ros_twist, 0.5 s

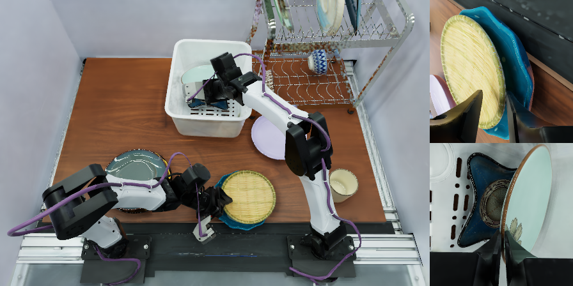R 498 21 138, 46 51 -73, 79 15 60, 5. L 127 -19 40, -17 -76 -63, -29 65 -70, 31. Camera -160 19 971, 48 -1 -88, 0 -100 1

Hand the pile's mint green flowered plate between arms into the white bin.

right_twist: {linear: {x: 0.006, y: 0.002, z: -0.006}, angular: {x: 0.01, y: 0.03, z: 0.00}}
right_gripper: {position: 0.002}
left_twist: {linear: {x: 0.000, y: 0.000, z: 0.000}, angular: {x: 0.00, y: 0.00, z: 0.00}}
left_gripper: {position: 0.030}
